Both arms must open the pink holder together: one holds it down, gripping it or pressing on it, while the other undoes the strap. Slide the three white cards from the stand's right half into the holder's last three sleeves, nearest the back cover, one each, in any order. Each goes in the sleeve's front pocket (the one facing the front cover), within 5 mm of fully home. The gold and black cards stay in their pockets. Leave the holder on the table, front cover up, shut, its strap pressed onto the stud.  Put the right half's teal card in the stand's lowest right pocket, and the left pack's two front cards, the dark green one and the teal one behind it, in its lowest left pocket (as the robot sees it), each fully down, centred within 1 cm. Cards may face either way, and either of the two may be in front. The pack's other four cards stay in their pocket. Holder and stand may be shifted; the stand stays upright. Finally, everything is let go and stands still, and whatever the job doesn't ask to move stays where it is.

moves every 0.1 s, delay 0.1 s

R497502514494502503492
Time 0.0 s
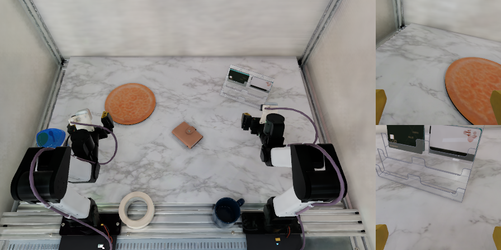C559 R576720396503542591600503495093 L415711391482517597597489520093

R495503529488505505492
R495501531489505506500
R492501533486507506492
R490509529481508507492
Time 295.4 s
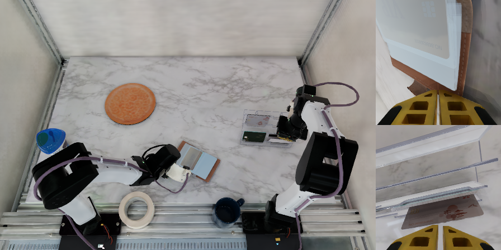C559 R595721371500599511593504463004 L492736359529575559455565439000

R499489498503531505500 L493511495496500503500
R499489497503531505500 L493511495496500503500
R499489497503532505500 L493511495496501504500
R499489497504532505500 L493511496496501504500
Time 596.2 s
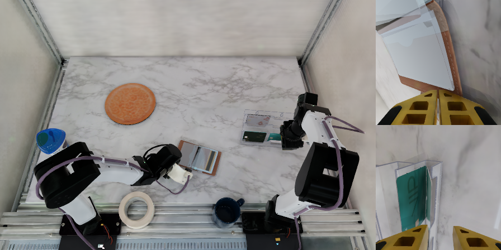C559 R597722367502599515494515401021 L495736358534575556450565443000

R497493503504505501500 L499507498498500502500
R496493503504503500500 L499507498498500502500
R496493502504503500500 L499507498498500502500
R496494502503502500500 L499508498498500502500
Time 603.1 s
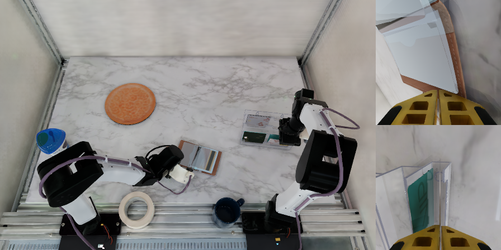C559 R596724370499600507487507401000 L496736359532574559450566444000

R494452503509496499500 L494517488494501503500
R486454502512492499500 L494517487494501503500
R473461503515486501500 L493517487494501503500
R465466506518482503500 L492517486494501503500
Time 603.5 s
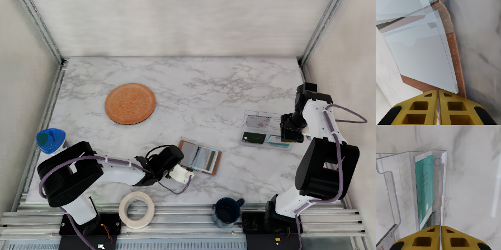C559 R593714368498600508490508401000 L496736359532574559450566444000

R473474508517484502500 L492517486494501503500
R470480506517483503500 L492517486494501503500
R467484505518481503500 L492517486494501503500
R472485508517484503500 L492517486494501503500
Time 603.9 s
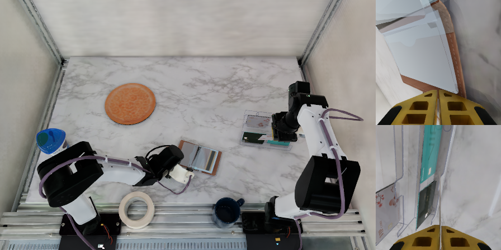C559 R582709366493599515504516401000 L496736359532574559450566444000

R469484513521482504500 L492517486494501503500
R466485516523481504500 L492517486494501503500
R471488516521483503500 L492517486494501503500
R467487519523482505500 L493517486494501503500
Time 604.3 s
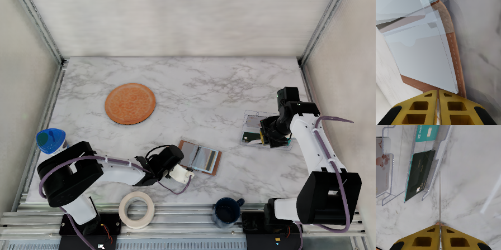C559 R571708363485597519519522404000 L496736359532574559450566444000

R465487522525481506500 L492517486494501503500
R470488521523484505500 L492517486494501503500
R467488522524482506500 L492517486494501503500
R464489525526481507500 L492517486494501503500
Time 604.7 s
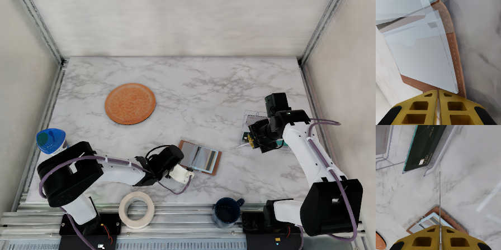C559 R561710362477594524532530410000 L496736359532574559450566444000

R469489523524484507500 L492517486494502503500
R466490525525482508500 L492517486494501503500
R463490527527481509500 L493517486494502503500
R468489526525483508500 L492517486494502503500
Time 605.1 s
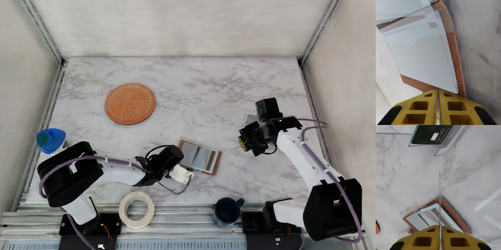C559 R552713362469591527543539418000 L496736359532574559450566444000

R465491525526481510500 L492517486494502503500
R461492527528480511500 L492517486494501503500
R454498520529476512500 L492517486494501503500
R452499516530474513500 L492517486494502503500
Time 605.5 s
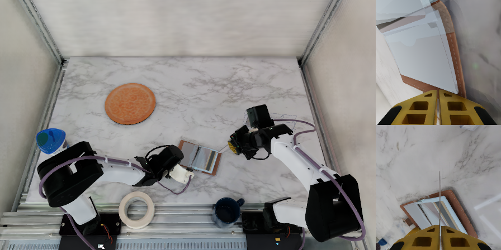C559 R543718361459586529553548430000 L496736359532574559450567444000

R454496513530475514500 L492517486494502503500
R458492512529478514500 L492517486494502503500
R463487512527480514500 L492517486494502503500
R468488508524483512500 L492517486494502503500
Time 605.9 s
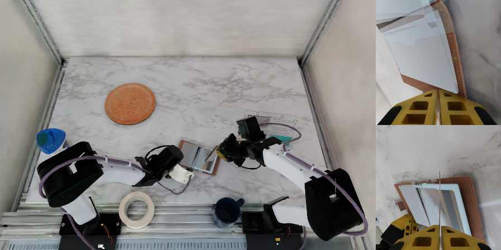C559 R532724358446579530561561449001 L496736359533574559451567444000

R471489504521484511500 L492517486494502504500
R476490503518487510500 L492517486494502504500
R481489504516489509500 L493517486494502504500
R483489504515490508500 L493517486494502504500
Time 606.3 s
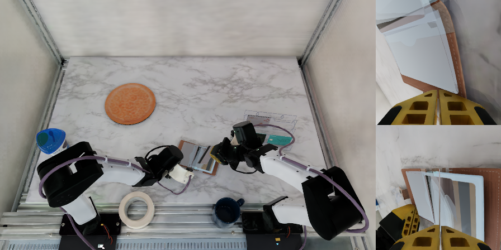C559 R526725356438572530562569462000 L496736359533573559451567444000

R484489503514491507500 L492517486494502504500
R485490503514491507500 L492517486494502504500
R486490502513491507500 L493517486494502504500
R487490503513492506500 L493517486494502504500
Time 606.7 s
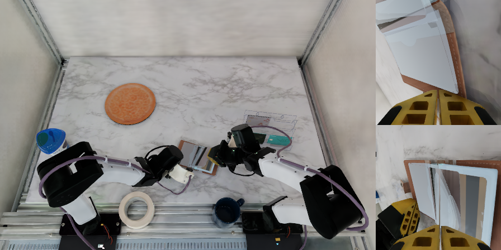C559 R524726355434569529562572468000 L496736359533573559451567444000

R489490504512493505500 L492517486494502504500
R491489505511495505500 L493516487494502504500
R493489507511496505500 L493516486494502504500
R494489507510496504500 L493516487494502504500
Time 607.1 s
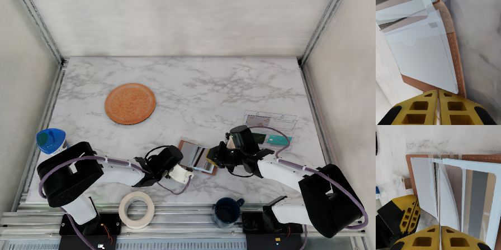C559 R522726354433568529561573471000 L496736359533573560451567444000

R494489507510496504500 L493517486494502504500
R494489507510496504500 L493517486494502504500
R494489507510497504500 L493516487494502504500
R495489508509497504500 L493516487494502504500
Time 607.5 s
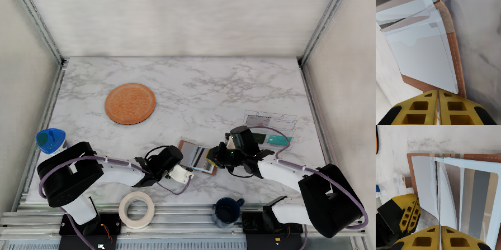C559 R522726353432567529561574473000 L496736359533573560451568445000

R495489508507498503500 L493516487494502504500
R496489508506499503500 L493516486494502504500
R497490508505500503500 L493516486494502504500
R498491507504501502500 L493516487494502504500
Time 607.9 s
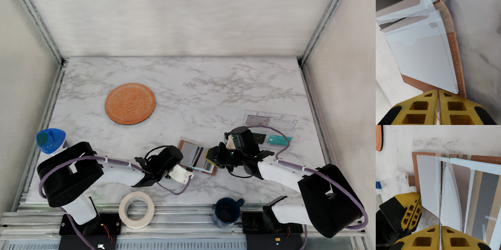C559 R521726354430565530561576478000 L496736359533573560451568445000

R499493505502501502500 L493516487494502504500
R500495504 L493517486494502504500
R500496503 L493516486494502504500
R499496502 L493516487494502505500
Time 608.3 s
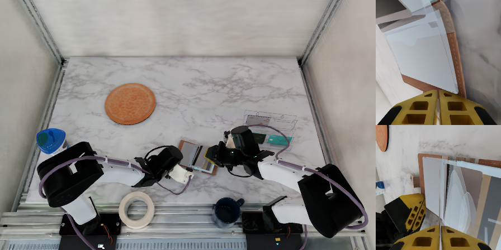C559 R521725355429563531560577480001 L496736359533573560452568445000

R499497502 L493517486493502505500
R499497502 L493516487494502505500
R500497502 L493516487494502504500
R500497502 L493516487494502504500
R500497501 L493516487494502504500
R500498501 L493516486494502505500
L493516486493502505500
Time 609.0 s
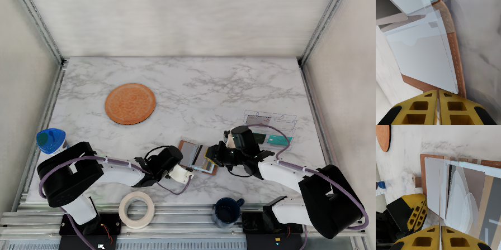C559 R521724355429563531560578481001 L496736359533573560452568445000

L493516487494502505500
L493516487494502504500
R499501501499500499500 L493516487494502504500
R499503501499500498500 L493516487494502504500
R498505500498500497500 L493516486494502505500
R499509499497500495500 L493516486494502505500
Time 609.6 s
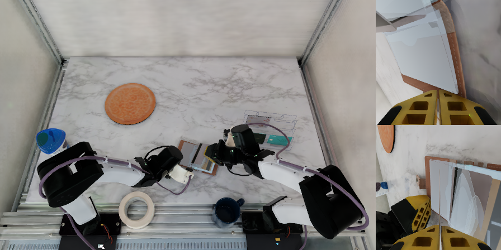C559 R520722356428562532559579482001 L496736359533573560452568445000

R500512499497501494500 L493517486493502505500
R500515498496501493500 L493516487494502504500
R501518496495501492500 L493516487494502504500
R501518497495501492500 L493516487494502504500
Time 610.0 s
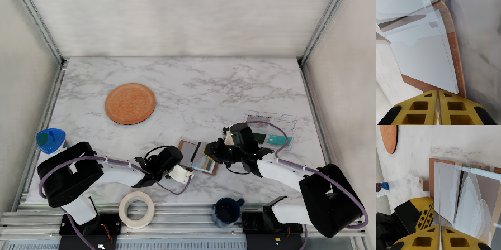C559 R519722357429562532560578482001 L496736359533573560452568445000

R502516497496501493500 L493516486493502505500
R503515497496501493500 L493517486494502505500
R503514496496501494500 L493516487494502505500
R503514496497501494500 L493516487494502504500
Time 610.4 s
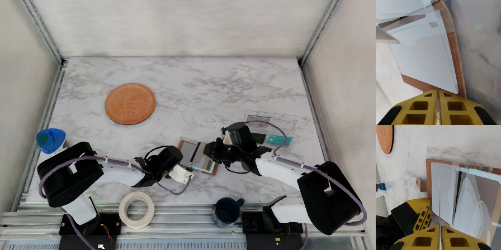C559 R519722357430564532561577481001 L496736359533573560452568445000

R503514496497501495500 L493516487494502504500
R503512496497501495500 L493516487494502504500
R503508498498501497500 L493516486493502505500
R502505498 L493516487493502505500
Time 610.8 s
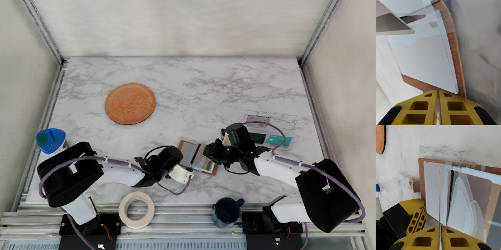C559 R519725356433567531564574479001 L496736359533573560452568445000

R501503499 L493516487494502505500
L493516487494502504500
L493516487494502504500
L493516487494502504500
L493516486494502505500
R500501498 L492517486493502505500
R500502498 L493516487494502505500
R500503498 L493516487494502504500
R501504498 L493516487494502504500
R501504497 L493516487494502504500
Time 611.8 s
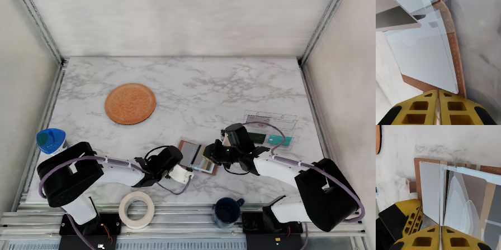C559 R519726356434568531565573479001 L496736359533573560452568444000

R501503498 L493516487494502505500
R501503498 L493516486494502505500
R501504497 L493516486494502505500
R501504497 L493516487494502505500
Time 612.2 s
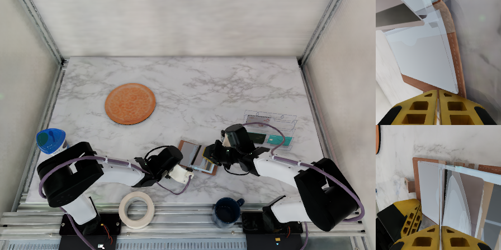C559 R519726356433568531565573478001 L496736359533573560452568444000

R501503497 L493516487494502504500
R501503498 L493516487494502504500
R501503498 L493516487494502504500
R501503498 L493516486494502505500
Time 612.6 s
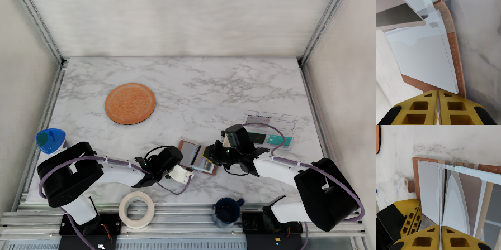C559 R519726356433568531564573479001 L496736359533573560452568444000

R501503498 L493516487494502505500
R501502498 L493516487494502505500
R501502498 L493516487494502505500
R501502498 L493516487494502504500
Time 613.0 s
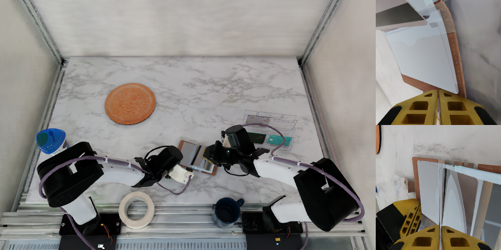C559 R519727356433567531564574479001 L496736359533573560452568444000

R501502499 L493516487494502504500
L493516487494502504500
L493516486494502505500
L493517486494502505500
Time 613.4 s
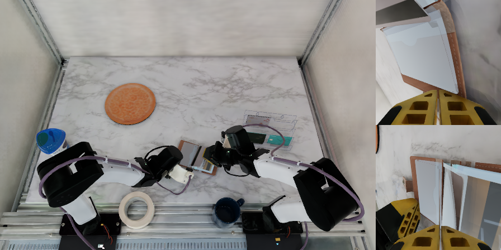C559 R520727355433568531564573478001 L496736359533573560452568444000

L493516487494502505500
L493516487494502505500
R500500500 L493516487494502505500
R501500500 L493516487494502505500
R501501500 L493516487494502504500
L493516487494502504500
R501501499 L493516487494502504500
L493516486494502505500
R501501499 L493516486494502505500
L493516486494502505500
L493516487494502505500
L493516487494502504500
L493516487494502504500
L493516487494502504500
L492517486494502505500
L493516486494502505500
L493517486494502505500
L493516487494502505500
L493516487494502505500
L493516487494502505500
L493516487494502505500
L493516487494502504500
L493516487494502504500
L493516487494502504500
L493516487494502505500
L493516486494502505500
L493517486494502505500
L493516487494502505500
R501501499 L493516487494502505500
R502501499 L493516487494502505500
R502501499 L493516487494502504500
R502501498 L493516487494502504500
R503500499 L493516487494502504500
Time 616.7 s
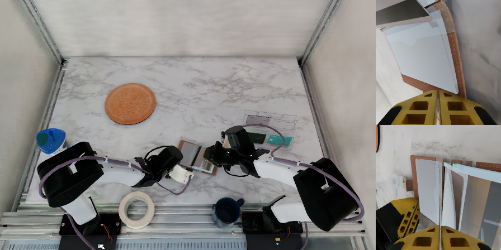C559 R519727355433567531564574479000 L496736359533573560452568444000

R503500499 L493517486494502505500
R502500500 L493516486494502505500
R502500500 L493516487494502505500
R502500500 L493516487494502505500
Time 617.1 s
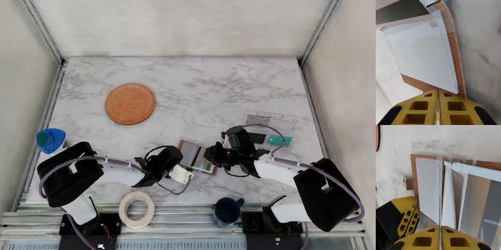C559 R520727355432567531564574480000 L496736359533573560452568444000

R502500501 L493516487494502505500
R502500501 L493516487494502504500
R502500501 L493516487494502504500
R502500501 L493516487494502505500
L493516486494502505500
L493516487494502505500
L493516487494502505500
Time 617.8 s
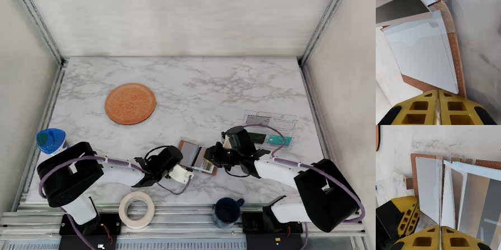C559 R520727355432567530564574480000 L496736359533573560452568444000

L493516487494502504500
L493516487494502504500
L493516487494502505500
R500500502 L493516486494502505500
R499500502 L493516487494502505500
R499500502 L493516487494502505500
R498500502 L493516487494502504500
R498500502 L493516487494502504500
R497500503 L493516487494502505500
R497500503 L493516486494502505500
R496500503 L493516486494502505500
R496500503 L493516487494502505500
R496500504 L493516487494502504500
R495501504 L493516487494502504500
R495501504 L493516487494502505500
R496500504 L493516486494502505500
R497500505 L493516487494502505500
R497500505 L493516487494502505500
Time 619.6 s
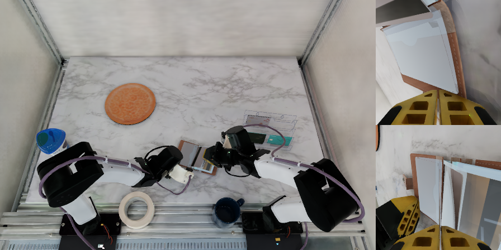C559 R520727355432567530564574479000 L496736359533573560452568444000

R497500504 L493516487494502504500
R498500503 L493516487494502504500
R499500502 L493516487494502505500
R499500502 L493517486494502505500
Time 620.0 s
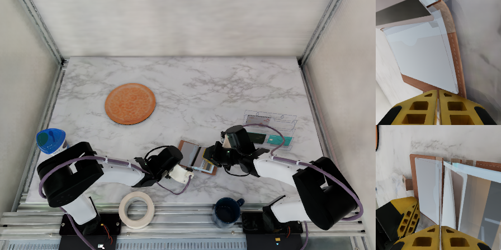C559 R519727355432567530564574479000 L496736359533573560452568444000

R499500502 L493516487494502505500
L493516487494502505500
L493516487494502505500
L493516487494502505500
L493516487494502504500
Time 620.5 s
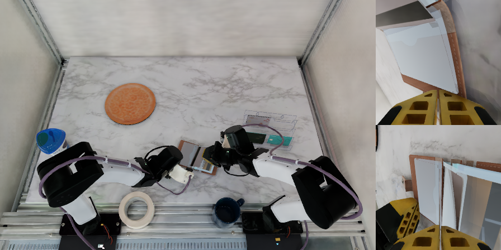C559 R519728355433568530564573478000 L496736359533573560452568444000

L493516487494502504500
R499499501 L493516487494502505500
R499499502 L493517486494502505500
R498499502 L493516487494502505500
R498499502 L493516487494502505500
R498499502 L493516487494502505500
R497499502 L493516487494502505500
R497499502 L493516487494502504500
R497499502 L493516487494502504500
R497499502 L493516487494502505500
R496499503 L493516486494502505500
R496499503 L493516486494502505500
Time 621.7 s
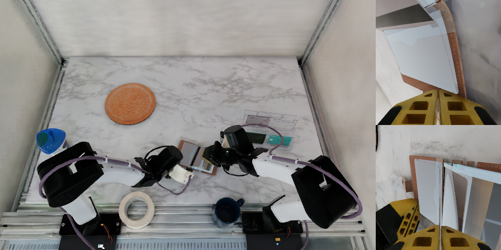C559 R519728356433568530565573478000 L496736359533573560452568444000

R496499502 L493516487494502505500
R497498501 L493516487494502505500
R497499501 L493516487494502504500
R497499501 L493516487494502504500
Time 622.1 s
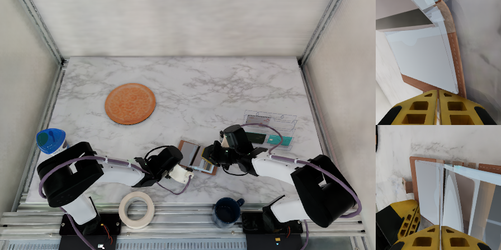C559 R518728356433568530565573478000 L496736359533573560452568444000

R497498501 L493516487494502505500
R497499501 L493516486494502505500
R497498501 L493516487494502505500
R497499501 L493516487494502505500
R498499501 L493516487494502504500
R499498500 L493516487494502504500
R500498500 L493516487494502505500
R501498499 L492517486494502505500
R502499499 L493516486494502505500
R503498498 L493516487494502505500
R504499498 L493516487494502505500
R504499497 L493516487494502505500
R505498496 L493516487494502505500
R506498496 L493516487494502504500
R506499495 L493516487494502504500
R507499495 L493516487494502505500
R506498495500499500500 L493516486494502505500
R506497495500499499500 L493516487494502505500
R505496495499498498500 L493516487494502505500
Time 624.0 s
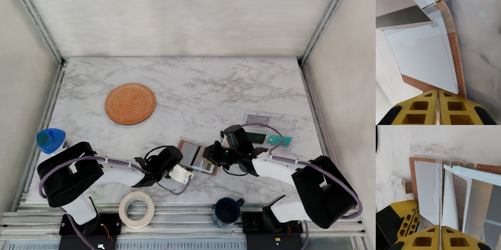C559 R519728356434569531565573478000 L496736359533573560452568444000

R503495496 L493516487494502505500
R502493497499498498500 L493516487494502505500
R501493497500498497500 L493516487494502505500
R500492498498498492500 L493516487494502505500
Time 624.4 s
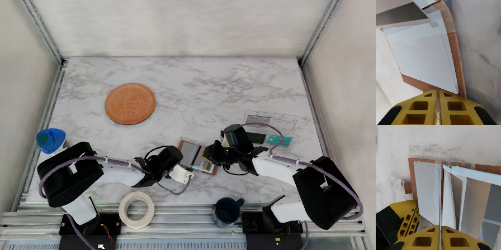C559 R519727356435570530566571477000 L496736359533573560452568444000

R499491499497498488500 L493516487494502505500
R497491499496498485500 L493516487494502505500
R496493497495498484500 L493516487494502505500
R496495496496497489500 L493516487494502505500
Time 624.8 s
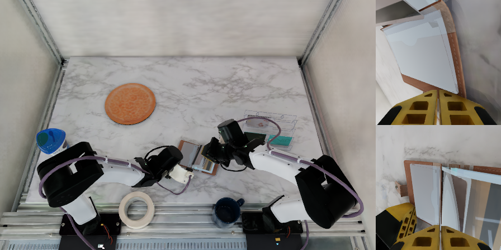C559 R519726357446579528575561474000 L496736359533573560452568444000

R499497496497498495500 L493516487494502505500
R500498495498498499500 L493516487494502505500
R499497496 L493516487494502505500
R499497497 L493516487494502505500
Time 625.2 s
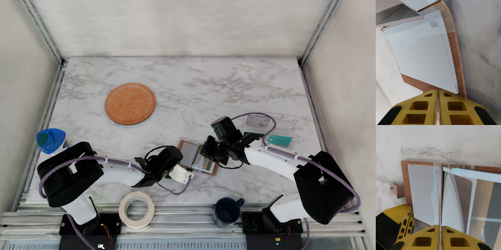C559 R518725357451583527579555473000 L496736359533573560452568444000

R499497497 L493516487494502505500
R499497497 L493516487494502505500
R498498497 L493516487494502505500
R498498497 L493516487494502505500
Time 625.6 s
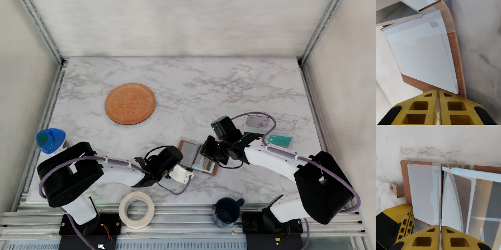C559 R518725357452584526579554473000 L496736359533573560452568444000

R498498497 L493516487494502505500
R498498497 L493516487494502505500
R499498498 L493516487494502505500
R499499498 L493516487494502505500
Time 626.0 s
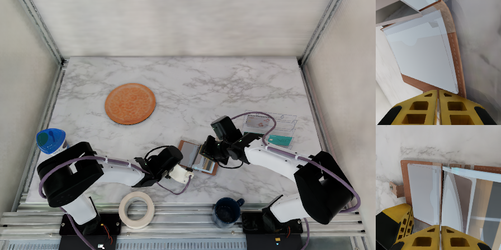C559 R518725357452584526580554473000 L496736359533573560452568444000

R499499498 L493516487494502505500
R499499498 L493516487494502505500
R499499498 L493516487494502505500
R499499498 L493516487494502505500
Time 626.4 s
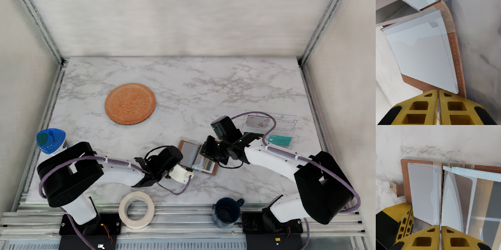C559 R518725357451584526580554474000 L496736359533573560452568444000

L493516487494502505500
L493516487494502505500
L493516487494502505500
L493516487494502505500
